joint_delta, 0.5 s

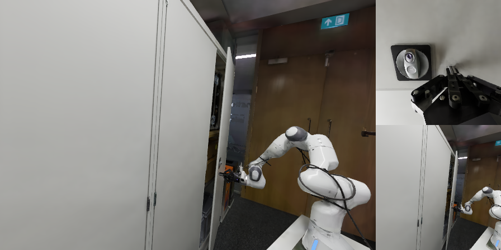R joints -57 44 42 -126 120 123 91, 666 9 185, 86 51 1, 0 2 -100, 0. Camera -131 963 686, 81 -58 -8, -58 -81 7

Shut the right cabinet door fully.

R576544509581619547431499
